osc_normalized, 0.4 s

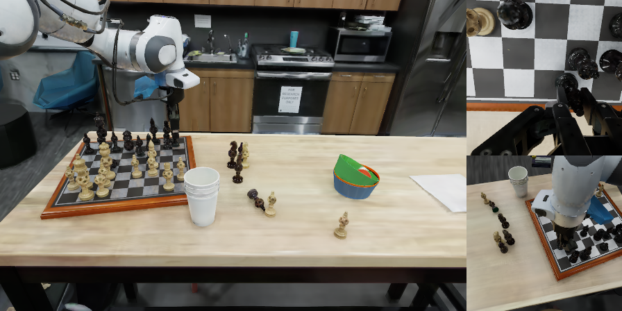R 725 -115 79, 3 1 -100, 91 42 3, 21. Camera -66 -458 481, 85 16 -49, 20 -98 3

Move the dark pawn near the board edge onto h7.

[0.050, 0.029, -0.027, -0.003, 0.001, 0.001, 0.99]
